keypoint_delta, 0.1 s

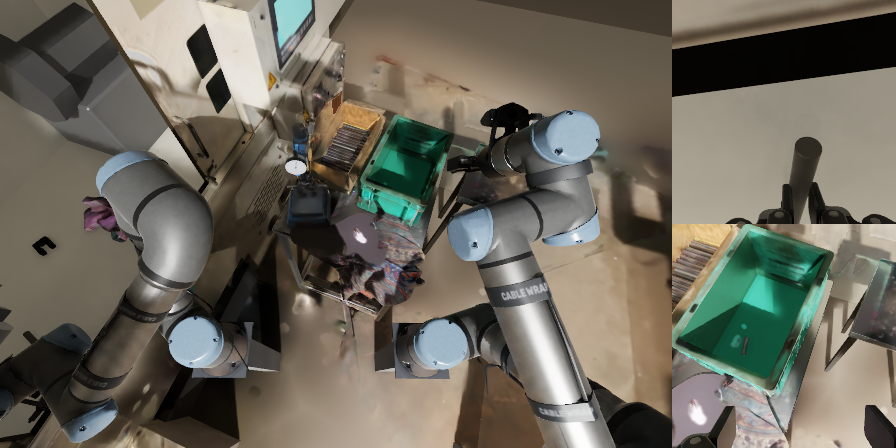R 332 585 454, 1 87 49, 100 0 -3, 87. L -759 851 55, -50 81 32, -50 3 -87, 15. Camera 1017, 0 89 46, 100 0 0

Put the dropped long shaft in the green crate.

R500500500495500500504500500 L511486504513504510497504486
